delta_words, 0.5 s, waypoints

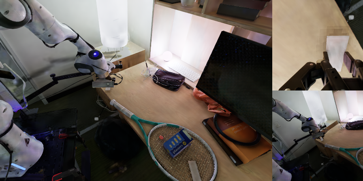R -212 685 769, 2 94 34, -100 2 -1, 34. Camera 715, 0 69 72, 100 0 0

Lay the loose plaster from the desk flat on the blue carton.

R right 12 up 44 near 46 tipleft 1 close 34
